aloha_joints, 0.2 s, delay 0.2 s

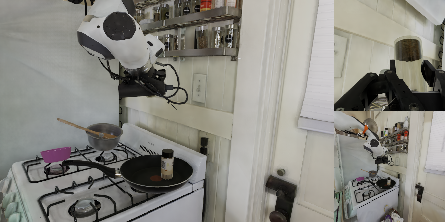R joints 13 -21 -18 -143 82 144 -118, 563 37 393, 68 59 -44, -69 71 -11, 42. Camera 77 -629 456, 64 75 -19, 76 -65 4
[0.219, -0.359, -0.320, -2.492, 1.425, 2.513, -2.067, 0.48]

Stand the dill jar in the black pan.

[0.191, -0.282, -0.380, -2.516, 1.352, 2.415, -2.093, 0.03]
